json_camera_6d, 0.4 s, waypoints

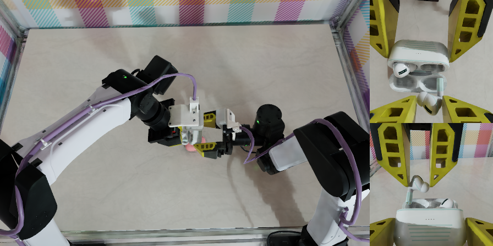R 35 31 765, -100 -1 10, 5 -90 43, 60. L -17 29 738, 45 42 79, 0 88 -47, 22. Camera 812, -1 -42 -91
{"right": {"position": [0.035, 0.031, 0.765], "rotation": [-0.080, -0.435, -0.897, 0.052, -0.900, 0.432], "gripper": 0.060}, "left": {"position": [-0.017, 0.029, 0.738], "rotation": [0.893, -0.213, -0.395, 0.004, 0.884, -0.468], "gripper": 0.022}}

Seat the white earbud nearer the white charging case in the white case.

{"right": {"position": [0.035, 0.031, 0.765], "rotation": [-0.081, -0.436, -0.897, 0.052, -0.900, 0.433], "gripper": 0.019}, "left": {"position": [-0.009, 0.029, 0.739], "rotation": [0.889, -0.203, -0.410, -0.008, 0.890, -0.456], "gripper": 0.015}}
